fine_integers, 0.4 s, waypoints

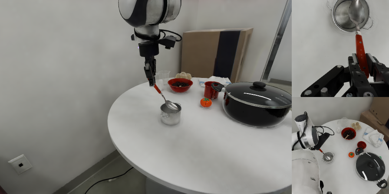R 667 166 188, -5 -5 -100, -81 59 2, 16. Camera 161 398 412, 83 -32 -46, -39 -92 -6
66702,16622,18837,13973,-27347,263,1603

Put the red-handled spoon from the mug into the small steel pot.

67127,16299,13995,14169,-27512,362,5
